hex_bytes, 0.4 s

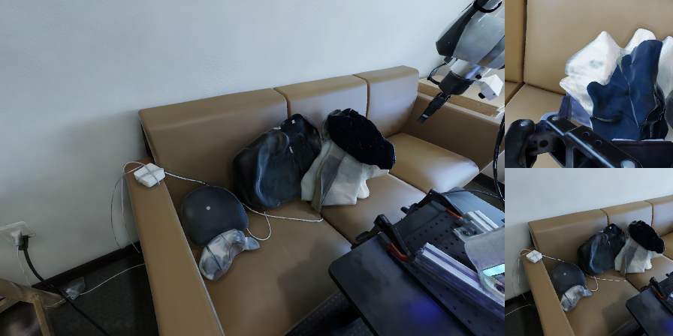R 666 328 693, -4 99 16, -74 8 -67, 89. Camera 760, 4 67 75, 100 -6 0

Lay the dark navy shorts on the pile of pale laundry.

done
